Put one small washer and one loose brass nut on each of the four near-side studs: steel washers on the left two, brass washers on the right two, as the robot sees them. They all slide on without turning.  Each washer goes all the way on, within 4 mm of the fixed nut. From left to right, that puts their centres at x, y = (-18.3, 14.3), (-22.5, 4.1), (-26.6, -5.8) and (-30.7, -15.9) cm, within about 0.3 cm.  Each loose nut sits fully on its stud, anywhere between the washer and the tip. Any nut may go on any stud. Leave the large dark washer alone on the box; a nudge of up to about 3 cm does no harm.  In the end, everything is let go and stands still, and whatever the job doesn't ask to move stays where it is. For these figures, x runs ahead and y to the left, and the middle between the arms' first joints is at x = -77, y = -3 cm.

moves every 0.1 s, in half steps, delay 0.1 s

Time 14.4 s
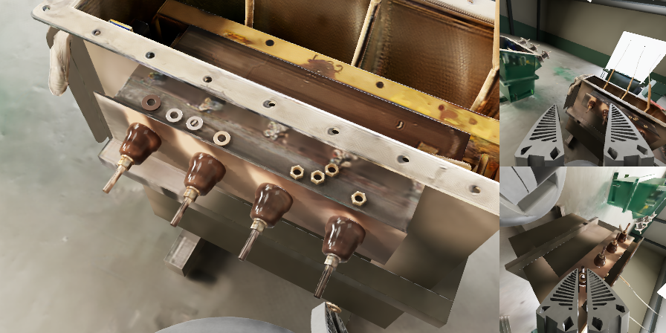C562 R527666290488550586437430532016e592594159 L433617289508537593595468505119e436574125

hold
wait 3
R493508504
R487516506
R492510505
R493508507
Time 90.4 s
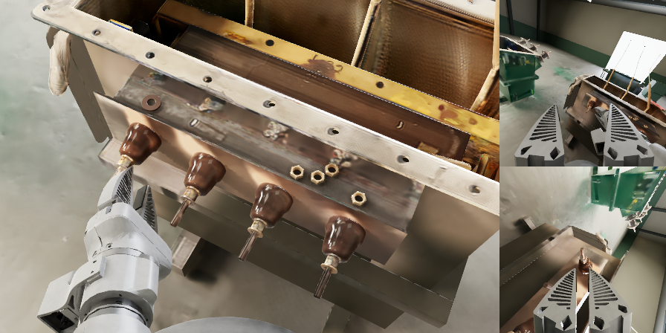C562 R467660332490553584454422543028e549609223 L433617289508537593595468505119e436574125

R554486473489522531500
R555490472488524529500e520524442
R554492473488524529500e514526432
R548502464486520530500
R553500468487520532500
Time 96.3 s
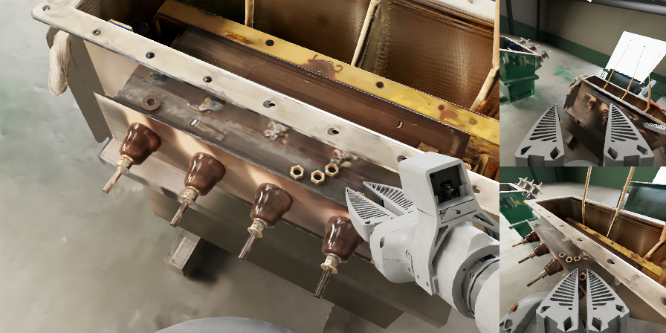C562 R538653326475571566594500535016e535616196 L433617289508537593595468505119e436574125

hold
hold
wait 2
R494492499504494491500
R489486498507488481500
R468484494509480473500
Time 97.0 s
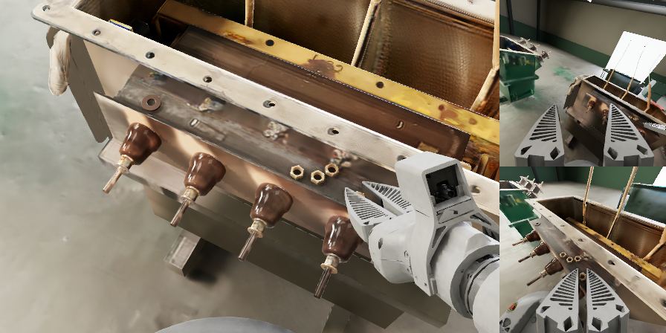C562 R537652325476571567592494539016e537616194 L433617289508537593595468505119e436574125

R452486492511478469500
R442488492511478469500
R440492491510478467500
R440496495510478467500
R440496498511478469500
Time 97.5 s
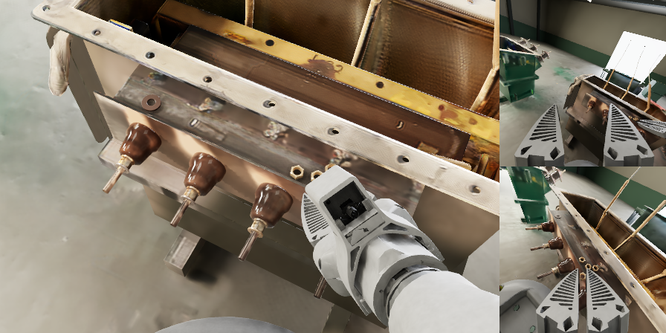C562 R521650323482571568577467555016e540617188 L433617289508537593595468505119e436574125

R441498500513478468500e495500484
R441500500513478468500e490500485
R431504496511476469500
R432504498511478469500
R438502504511478469500
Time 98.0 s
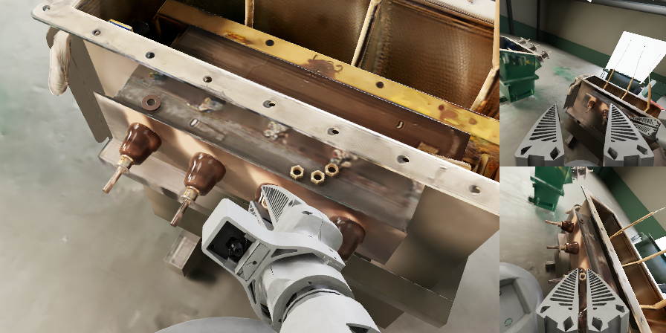C562 R504651322487568572552442563016e540617186 L433617289508537593595468505119e436574125

R438502504511478469500
R438504504513478468500
R436506503511476469500
R437506505511476469500
R435506506511478469500
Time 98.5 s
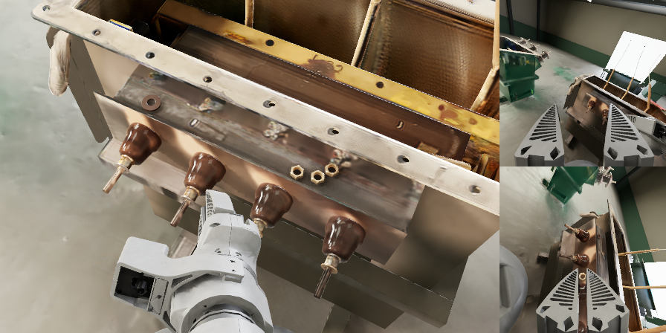C562 R488653322490564576520426564016e540617189 L433617289508537593595468505119e436574125

R434508504512478471500
R435508506512476471500
R436508508513476468500
R434508509513476468500
R433512507511476469500
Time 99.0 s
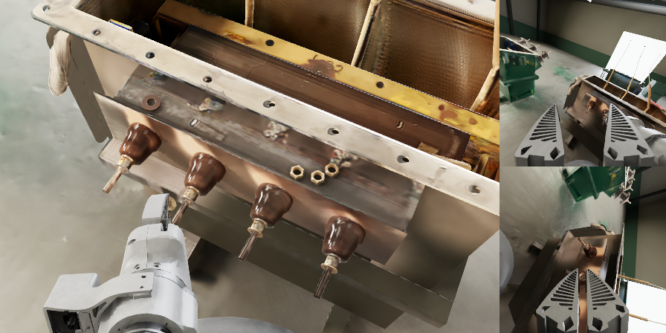C562 R472657322491559581486419557016e537616194 L433617289508537593595468505119e436574125

R436512508511478469500
R440512510512478471500
R447512510511480476500
R459508510509484480500
R467506507508488483500
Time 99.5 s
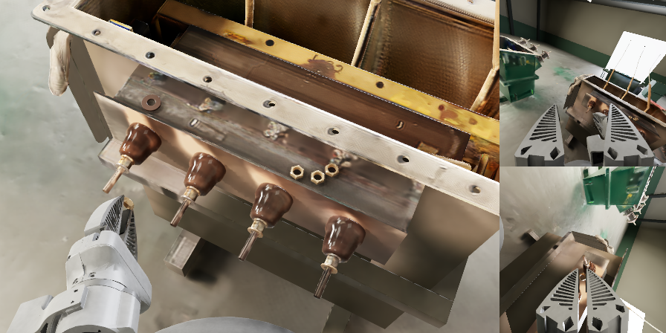C562 R460662324490555583460421547016e533615199 L433617289508537593595468505119e436574125

R474506507507488486500
R475506506506488487500
R480504506505490490500
R482502505505492492500
R485500502505494492500
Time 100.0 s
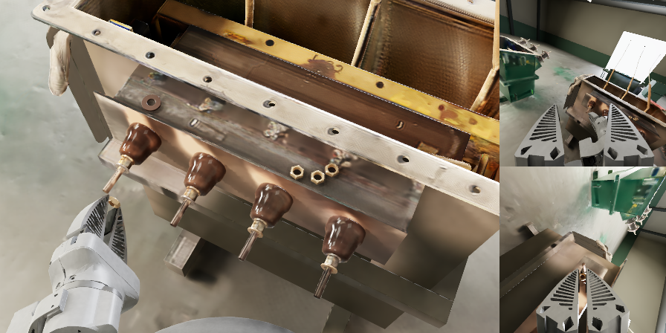C562 R456665325489553584448425540016e531614202 L433617289508537593595468505119e436574125

R485500502505492490500
R488504503506488487500
R490506504506488484500
R495502503505492490500
R494498502
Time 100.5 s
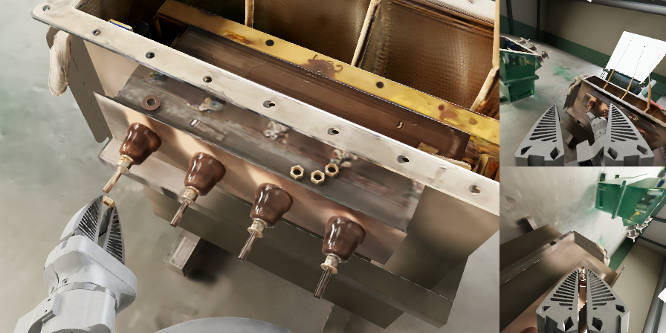C562 R454666326488551585438429533016e532614204 L433617289508537593595468505119e436574125

R496496500
R493496500
R493496500
R494496499
R494496499
R497498499
hold
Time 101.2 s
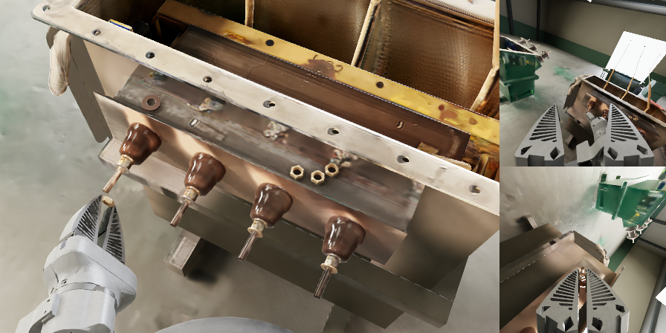C562 R453666326488550586437429532016e531614204 L433617289508537593595468505119e436574125

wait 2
R493506504
R485514507
R485520510
R489522509
R497514507
R501510509
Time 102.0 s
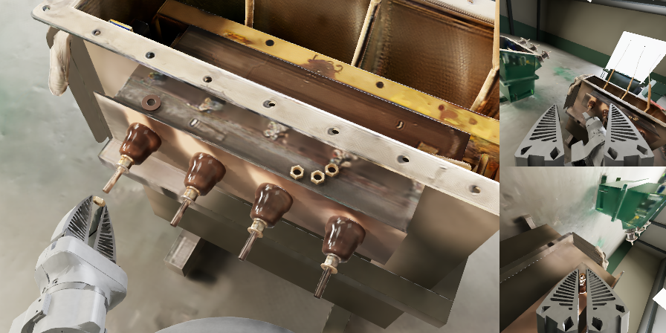C562 R449669327487549586436430531016e527613204 L433617289508537593595468505119e436574125

R502510511
R506508510
R508504509
R509504511
R508504509
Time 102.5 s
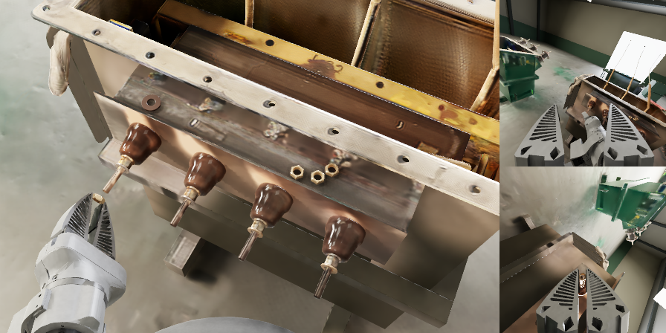C562 R449670329487549586436429531016e526612205 L433617289508537593595468505119e436574125

R510504508
R509504506
R507504507
R508504509
R509504511
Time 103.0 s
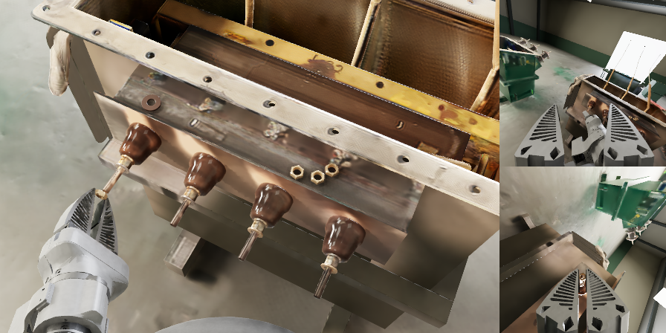C562 R450670331487549586437429531016e526612206 L433617289508537593595468505119e436574125

R511506510
R509506506
R510506505
R510504505
R510504505
R510504505
R510504505
R510504505
R510504505
R510504505
R510504505
R510504505
R510504505
R510504505
R510504505
R505504497
R501504487
R502504485
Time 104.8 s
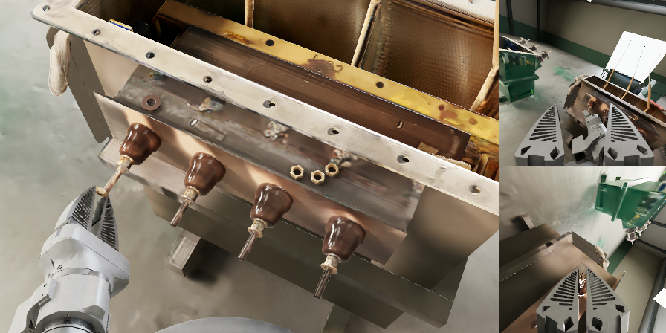C562 R450670331487550586437429531016e526612206 L433617289508537593595468505119e436574125

R499502484
R497500488
R497502492
R501502497
R502502499
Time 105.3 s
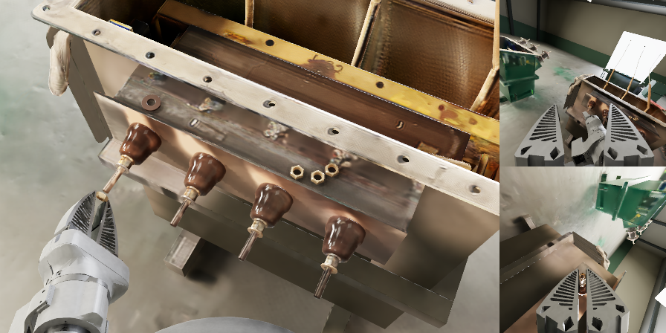C562 R450670329487550586437429532016e526612205 L433617289508537593595468505119e436574125

R503502501
R504500502
R505502504
R503502505
R503502505
R504502507
R505504508
